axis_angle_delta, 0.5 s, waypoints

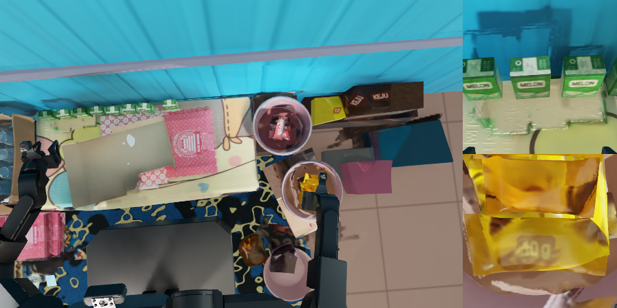R 250 -632 104, 0 0 -100, -19 -98 0, 71. L 534 324 201, 82 0 -57, -1 -100 -1, 59. Camera 342 -328 1377, 9 0 -100, -8 -100 -1

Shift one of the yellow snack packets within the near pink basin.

right position: 0.3 -0.2 -6.5; rotation: 0.98 0.08 0.17 0.4; gripper: 10.0
left position: 0.0 0.0 0.0; gripper: 6.0
